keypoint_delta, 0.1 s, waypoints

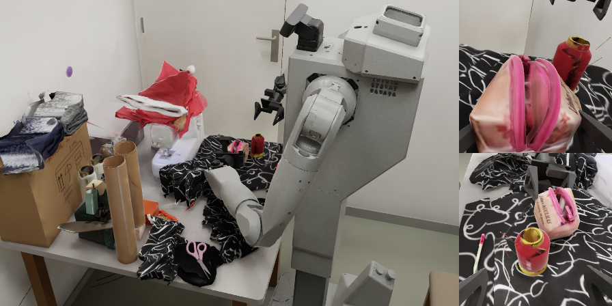R 157 1185 1991, -41 42 -81, -89 -1 45, 89. L 26 1254 1823, 38 23 90, 92 -21 -33, 75. Camera 1323, 0 56 83, 100 0 0

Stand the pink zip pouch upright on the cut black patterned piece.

R500500500504499498496500503 L494504497452522517522503485
